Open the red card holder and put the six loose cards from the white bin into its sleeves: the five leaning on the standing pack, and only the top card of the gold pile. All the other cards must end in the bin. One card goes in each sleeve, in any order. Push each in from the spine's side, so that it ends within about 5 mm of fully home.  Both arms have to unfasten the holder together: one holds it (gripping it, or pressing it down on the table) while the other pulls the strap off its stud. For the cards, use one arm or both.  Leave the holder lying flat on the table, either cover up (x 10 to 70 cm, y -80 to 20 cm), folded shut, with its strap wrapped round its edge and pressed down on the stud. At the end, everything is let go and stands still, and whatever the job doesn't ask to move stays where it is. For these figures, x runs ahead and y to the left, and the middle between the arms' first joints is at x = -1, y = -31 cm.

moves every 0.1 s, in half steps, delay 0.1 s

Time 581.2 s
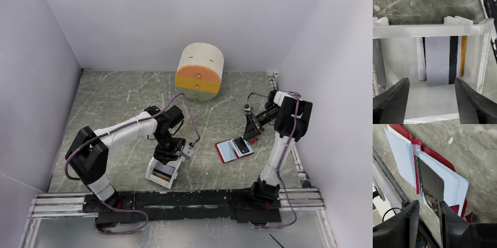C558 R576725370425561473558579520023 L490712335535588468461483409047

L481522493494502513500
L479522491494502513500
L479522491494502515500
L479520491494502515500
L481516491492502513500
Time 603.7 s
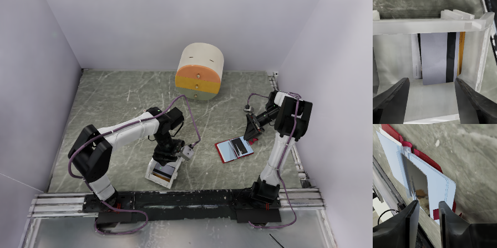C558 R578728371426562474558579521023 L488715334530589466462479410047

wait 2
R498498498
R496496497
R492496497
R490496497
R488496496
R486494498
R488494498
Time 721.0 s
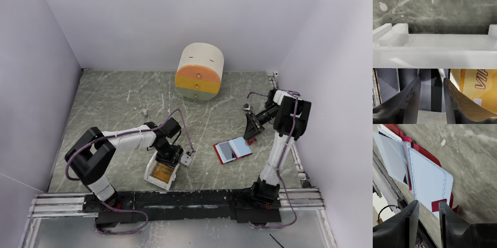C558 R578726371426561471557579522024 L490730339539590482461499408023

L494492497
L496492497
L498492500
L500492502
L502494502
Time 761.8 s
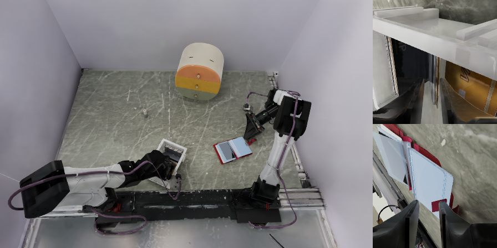C558 R578726371426561471557579522024 L489725342560568543471568433014

L513492506498502498492
L512494502
L512494502500502500492
L510496501500502500494
L510496501
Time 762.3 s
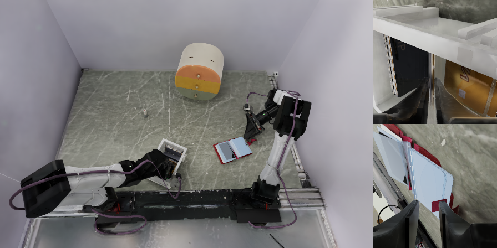C558 R578726371426561471557579522024 L489724342560567543472568433004

L508498503
L508496503
L508498503
L508498503
L506498503
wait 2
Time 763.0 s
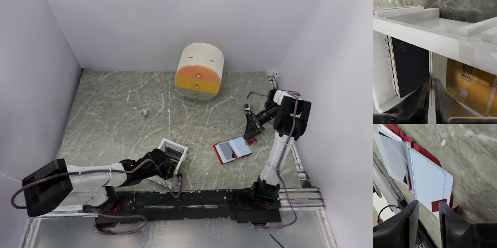C558 R578726371426561471557579522024 L490724342560567543472568433004

hold
L499486490
L496474483
L489470466
L482472455503500496496
L481486463
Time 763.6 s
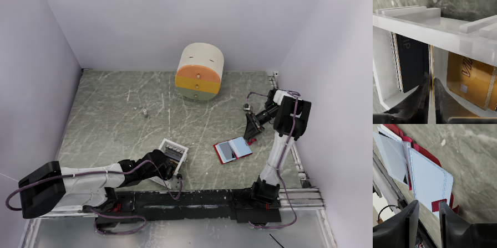C558 R578726371426561471557579522024 L490720339562566542471569434004

L475502466
L468520471497492506497
L464526469499492506497
L464526471499494506497
L465524477499492506497
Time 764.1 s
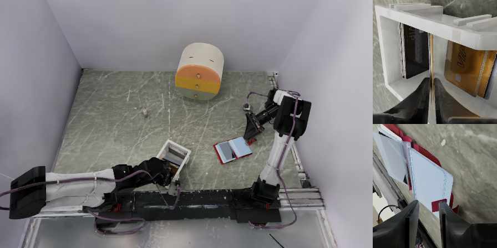C558 R578726371426561471557579522024 L490717333564564543472571436004

L466524481499492506497
L468528483501492506497
L468532483501494504497
L469530488501494504497
L473526494501494504497
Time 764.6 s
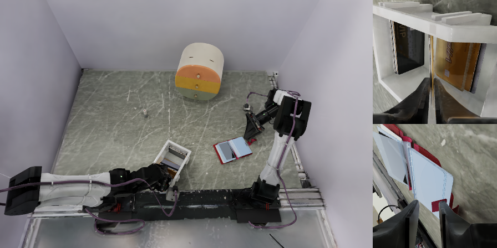C558 R578726371426561471557579522024 L488718329564563543472572436004

L476520499501492504497
L478520501501492504497
L478520501501494504497
L477522503499494506497
L477520503499494506497
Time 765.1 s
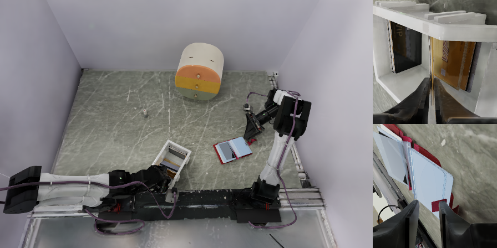C558 R578726371426561471557579522024 L487719328564563544472572437004

L481516503499494504497
L488510502
L492506503
L493504503
L496504501
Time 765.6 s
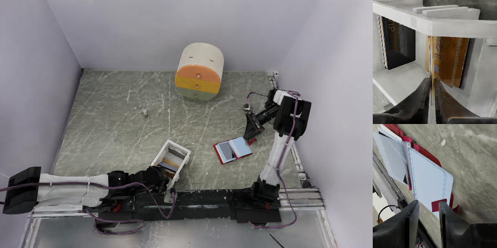C558 R578726371426561471557579522024 L486720328563564544473572436004

hold
hold
hold
hold
hold
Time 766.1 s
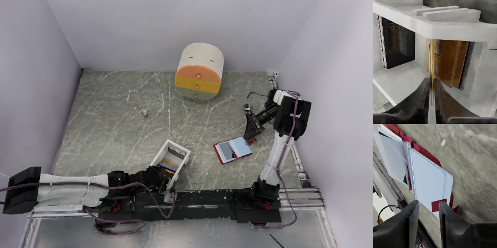C558 R578726371426561471557579522024 L485721328562564545473572436004

L505502495502514502497
L510502489502526502497
L510502489502526500497
L511500492502520498497
L511500492502516498497
L513498492503512496497
L515494494503510496497
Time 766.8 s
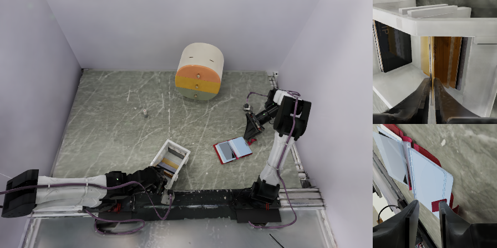C558 R578726371426561471557579522024 L484722328564565542468572438004

L513494494503508496497
L513494494501508496497
L513494494501508496497
L513494496501508496497
L513494496501506496497
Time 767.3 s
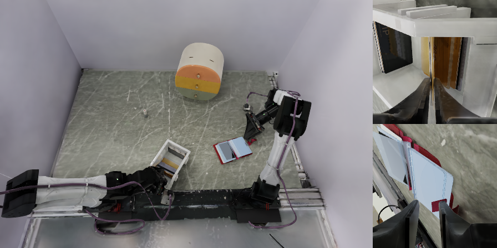C558 R578726371426561471557579522024 L485722328565564541467572439004

L511494495501504496497
L508494497
L504496501
L504496501
L504498501
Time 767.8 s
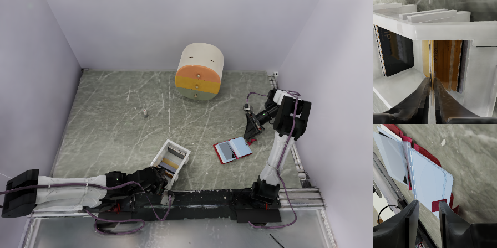C558 R578726371426561471557579522024 L486722327566563540467573440004

hold
hold
hold
hold
hold
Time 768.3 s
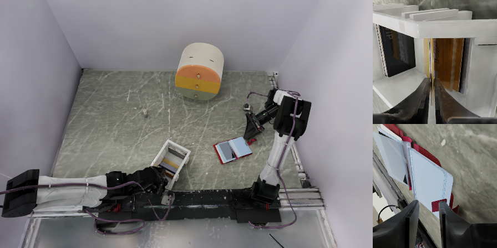C558 R578726371426561471557579522024 L486721328567563540467573440004

L498500500500500500514
hold
hold
L498502500500500500492
L498502500500500502491
L498502500500500502493
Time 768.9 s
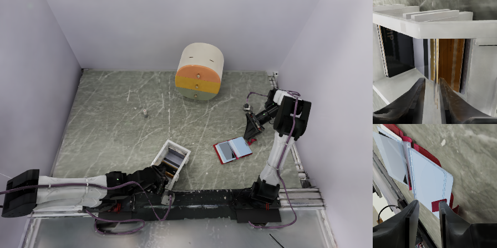C558 R578726371426561471557579522024 L486721328567563540467573440010

hold
hold
hold
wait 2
L498500500500500500505
L498500500500500500505
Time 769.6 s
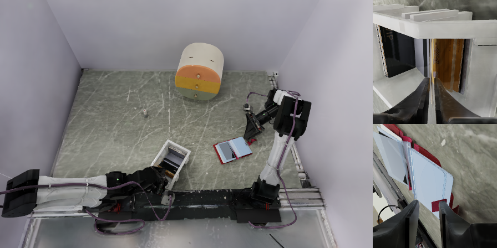C558 R578726371426561471557579522024 L486721328567563540467573440005

hold
hold
hold
hold
hold
hold
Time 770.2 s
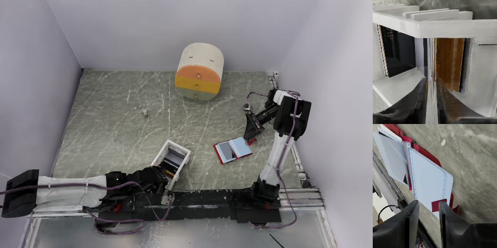C558 R578726371426561471557579522024 L486721327567562540467573440008

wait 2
L499508496485500508505
L497516492471500516505
L496514485458502522500
L498504484452500521500
L498498484448500523500
L498496484446500523500
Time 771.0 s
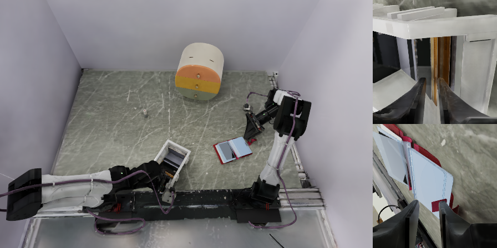C558 R578726371426561471557579522024 L485724326558577526458556428012

L501490492446500525500
L505486495444502526500
L501492490459502518500
L498496486472504512500
L491502478483506506500
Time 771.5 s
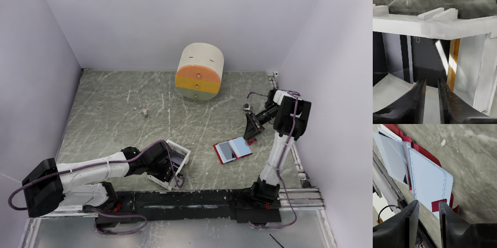C558 R578726371426561471557579522024 L486722327548588506455530416012

L494500485489504505500
L499496492494502501500
L503494496
L504494501
L504494503
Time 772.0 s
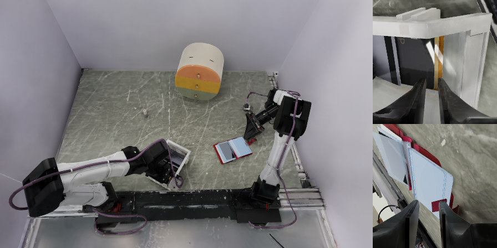C558 R578726371426561471557579522024 L485722325546589502453526416012

L504496503
hold
hold
hold
hold
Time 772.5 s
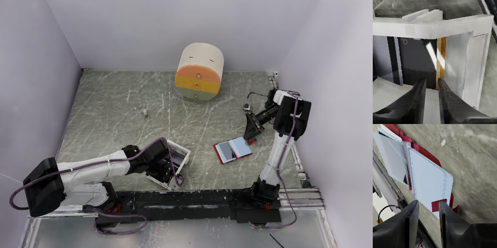C558 R578726371426561471557579522024 L485722325546589501453525415012

hold
L505512505
L509520509498500500500
L510526512
L510518512
L513514510
L511514508501502496500
L509522507
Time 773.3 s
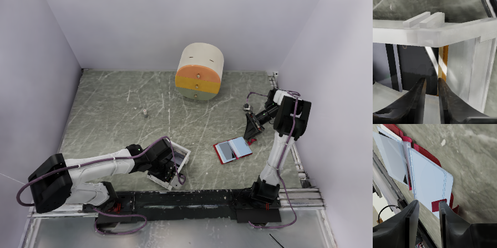C558 R578726371426561471557579522024 L486724326545589500453524415012

L505520507
L505520507
L503520505
L502520502
L498520500
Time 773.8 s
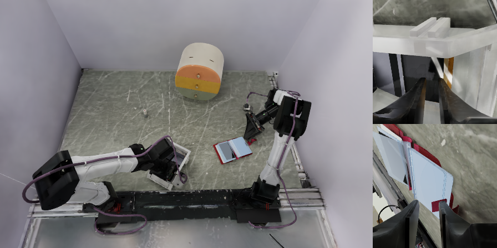C558 R578726371426561471557579522024 L488726328545589500453524415012

L494518497
L492516497
L490516497
L490516497
L492514497
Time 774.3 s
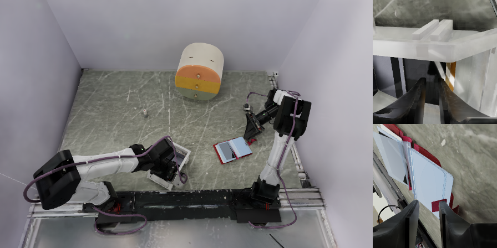C558 R578726371426561471557579522024 L488728328546589500453524415012

L498506498
hold
hold
hold
hold
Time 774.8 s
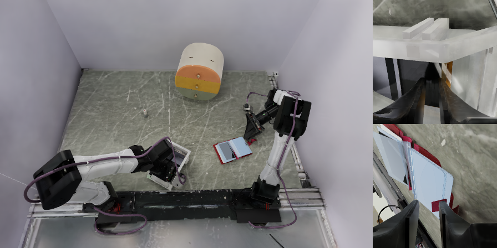C558 R578726371426561471557579522024 L488729328546589500453524415012

hold
L498502498
L498504498502500500500
L498506498504500499500
L500506498
L500504502507498497500
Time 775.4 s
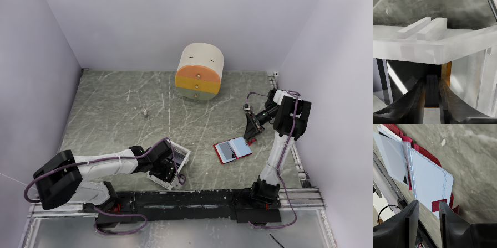C558 R578726371426561471557579522024 L487730327546589500453525415012

L500504502506498499500
L499504504
L499504506
L501504510
L502504512
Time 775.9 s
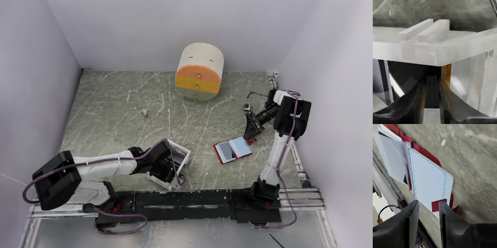C558 R578726371426561471557579522024 L488730328548588501454527416012

L503504510
L503502508
L501502508
L501502508
L501502508
L501502508
L499502506
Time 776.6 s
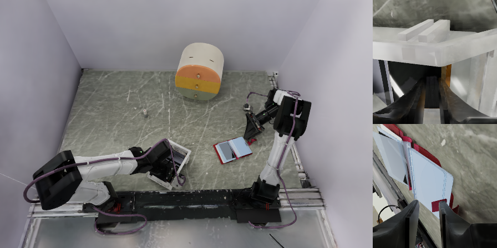C558 R578726371426561471557579522024 L488730328548588501454527416012

L499502506
L499502506
L499502506
L499502506
L499502506
L499502506
L497498504506498501500
L496496501510498497500
L494494501517498494500
L492492497521498493500
L490490497523496491500
L494490499526496488500
L499488506520494489500
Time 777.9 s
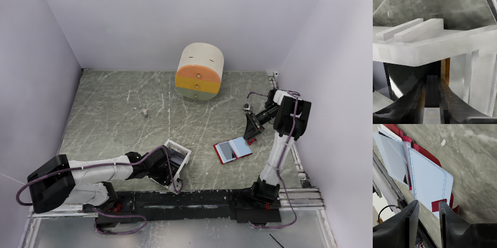C558 R578726371426561471557579522024 L487730327551586509452537420012

L503488510514492490500
L503492510507492495500
L503494508505492495500
L503496507505494495500
L501496504503494496500
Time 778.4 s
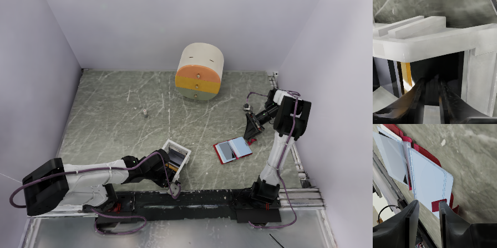C558 R578726371426561471557579522024 L487730328553583514454542422012

L501496504503494496500
L499496504502494498500
L499496504502494498500
L500496502
L500496502
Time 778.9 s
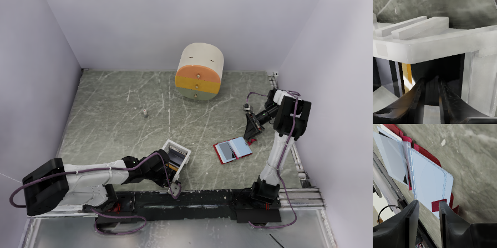C558 R578726371426561471557579522024 L487730328553583515456543421012

L500496502
L500496502
hold
hold
hold
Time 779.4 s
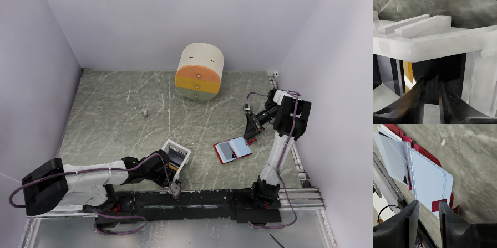C558 R578726371426561471557579522024 L487729328554583517457544421012

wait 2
L502490502494502501500
L503480505489502505500
L513478520483502508500
L523476534478504509500
L522488531478506511500
L515502520480508511500
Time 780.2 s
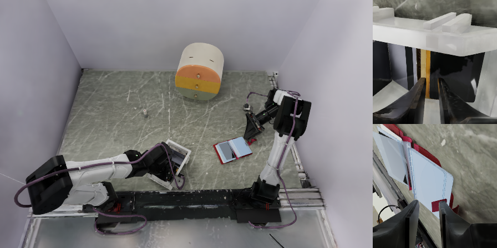C558 R578726371426561471557579522024 L490726334551585513459537417012

L513506510482510510500
L513506508483510508500
L513502510487508504500
L511504506490508503500
L510508503492508503500
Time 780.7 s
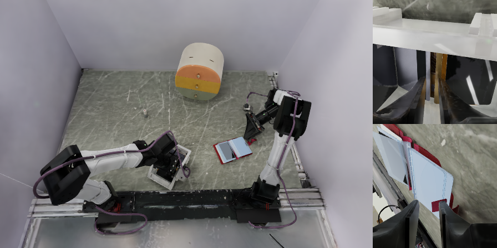C558 R578726371426561471557579522024 L491727336547588506456529415012

L510512501492508503500
L508512503492506501500
L506512501494506501500
L506508501494506499500
L506508501496506499500
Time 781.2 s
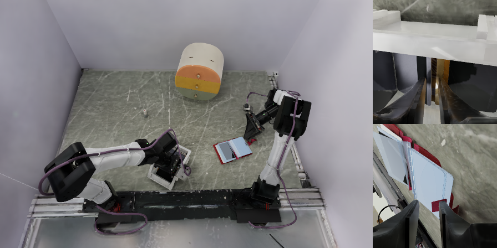C558 R578726371426561471557579522024 L491729337546589504455527415012

L506506501496506499500
L506506501496504499500
L506504499496504499500
L506504501496504499500
L506502501
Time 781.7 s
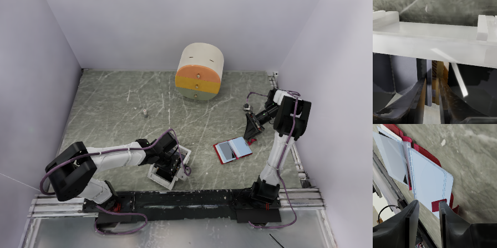C558 R578726371426561471557579522024 L491730337546589503455527415012

L506502501
hold
hold
L499502496
L499502496
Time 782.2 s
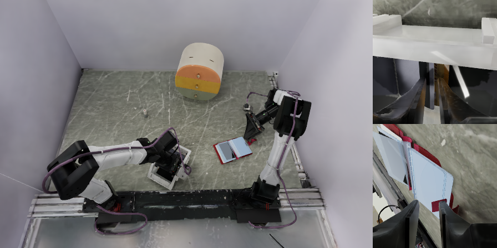C558 R578726371426561471557579522024 L492730337547588502454527415012

hold
L499502496
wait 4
L500502498
L502502498
L502502500
L502502502
L501502504502500500500
L503502507
L503500507508500497500
L501498506513500494500
L501496506518500490500
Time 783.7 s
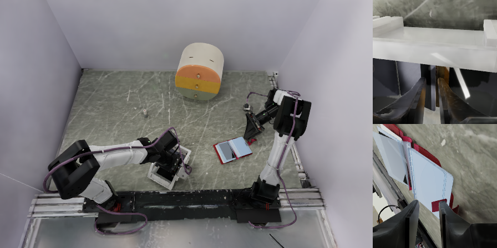C558 R578726371426561471557579522024 L493729338547588502454527416012

L497494506522498491500
L497490508526498490500
L497488508528498488500
L497486510530496488500
L498484512532496486500
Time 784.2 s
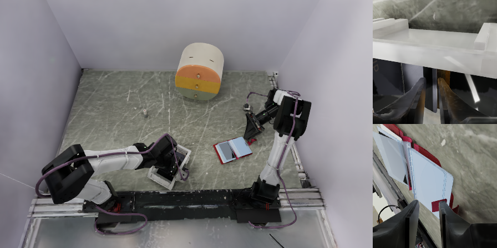C558 R578726371426561471557579522024 L493729337554584511455539420012

L498484514526496490500
L497486518519494493500
L499486518515494496500
L499486518513494496500
L498486516513494496500
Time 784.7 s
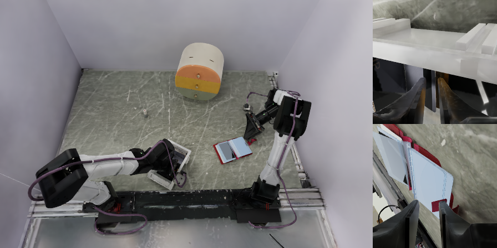C558 R578726371426561471557579522024 L493729337556581515456545422012

L500486516513496496500
L500486512510496497500
L501488510508498497500
L503492507
L501496504
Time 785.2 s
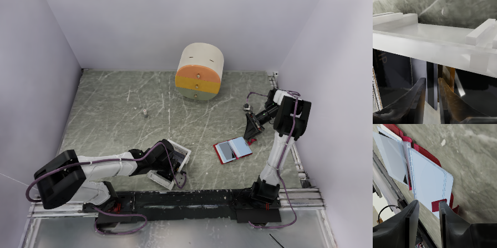C558 R578726371426561471557579522024 L493727339557580521458550424012

hold
hold
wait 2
L500496500507500497500
L502492502513500492500
L505488507520500489500
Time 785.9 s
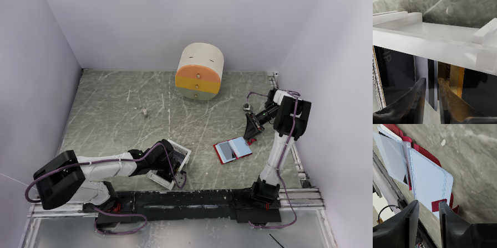C558 R578726371426561471557579522024 L493727339557579522459551425012

L510480514522500487500
L513476520520500489500
L515474522518500490500
L515476522515500492500
L513478520511500494500
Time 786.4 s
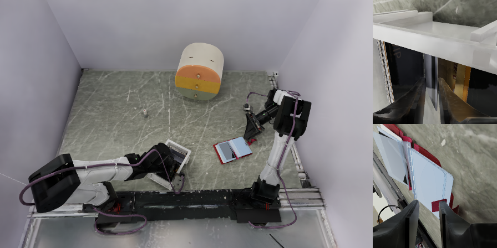C558 R578726371426561471557579522024 L494725341561573529462560430012

L508486513508500497494
L503492508504500499494
L503496505
L501496504
L502498502504500499496
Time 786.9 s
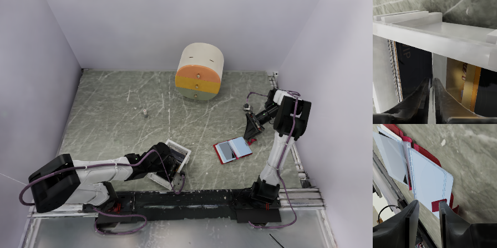C558 R578726371426561471557579522024 L495724342562571531463563432004

L500500502
hold
hold
hold
hold
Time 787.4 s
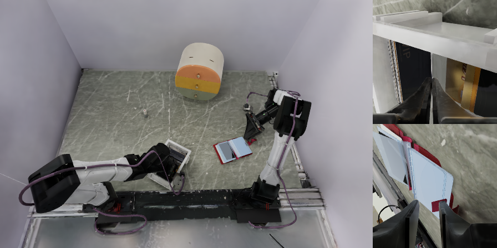C558 R578726371426561471557579522024 L495724342563571532463564432001

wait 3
L495478489493500503500
L489458478487500506500
L486438472476500513500
L488426470467500516500
L484434467454500524500
L473452460443500530500
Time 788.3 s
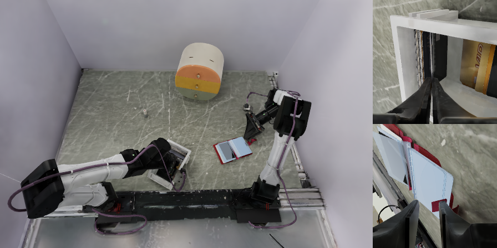C558 R578726371426561471557579522024 L496711341561574529461560430000

L468460457434500535500
L464466454430500538500
L467466449428500540500
L469464447426500538500
L498474455446510525500
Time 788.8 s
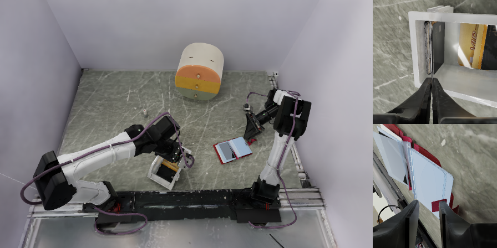C558 R578726371426561471557579522024 L495700341550586509454535418000

L525484465466520509500
L548496475486528496500
L568494488498532488500
L573492496502530484500
L590486509507530479500
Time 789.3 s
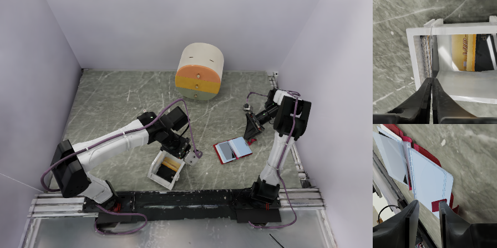C558 R578726371426561471557579522024 L501698339546589496445525420000

L597484516510530473500
L591484515510528475500
L597484516512530473500
L601482516514532472500
L595480514512530473500
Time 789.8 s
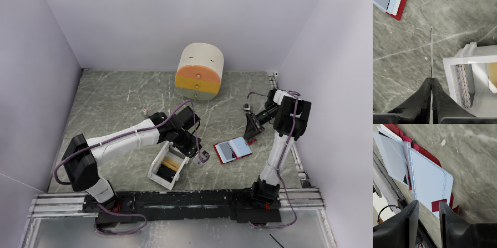C558 R578726371426561471557579522024 L515698344554584497437538432000

L599482516514532474500
L603480517514532472500
L595480516512530473500
L599480514514532472500
L601478515514534472500
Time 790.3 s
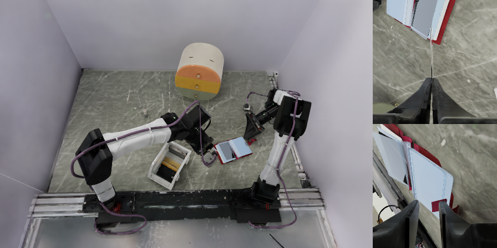C558 R578726371426561471557579522024 L532698349565576497433554449000

L595478512514532474500
L599482512514534472500
L599486512516536470500
L588486509514532474500
L578506507514528470500
